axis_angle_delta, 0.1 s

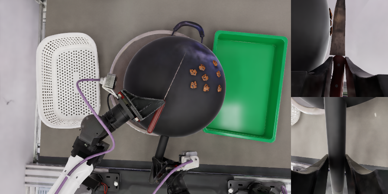R 118 44 94, 72 37 -59, -6 -81 -58, 30. L 315 42 241, 61 -79 -12, 3 -12 99, 24. Camera 301 3 857, 4 12 -99, 2 -99 -12

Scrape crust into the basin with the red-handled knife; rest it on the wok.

right position: 0.0 0.0 0.0; gripper: 0.0
left position: 0.2 0.0 0.2; rotation: -0.19 -0.96 0.22 3.0; gripper: 0.0
